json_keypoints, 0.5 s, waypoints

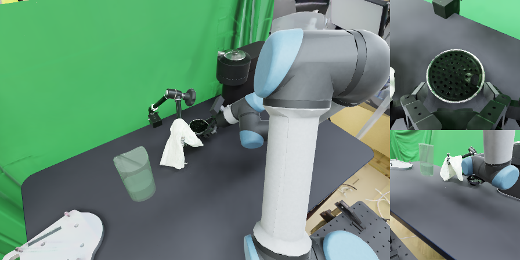R 635 -25 33, 52 43 -74, 64 -77 0, 85. Camera 57 334 748, 60 -32 -73, -47 -88 0
{"arm": {"points": [572.7, -77.2, 121.3, 601.0, 15.1, 32.8, 668.2, -65.5, 32.4]}}

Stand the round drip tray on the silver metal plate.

{"arm": {"points": [593.7, -59.5, 114.6, 623.7, 29.7, 25.5, 686.5, -45.5, 25.1]}}
